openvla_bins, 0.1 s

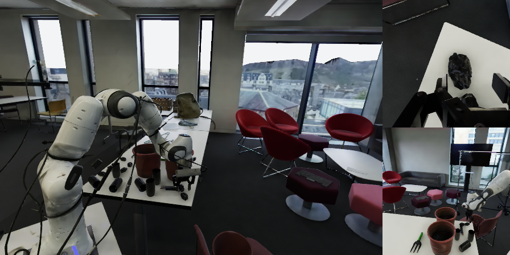R -47 374 1125, -3 96 27, -97 3 -24, 62. Camera 735, 3 -96 -28

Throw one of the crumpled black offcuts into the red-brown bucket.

128 128 128 128 128 128 184
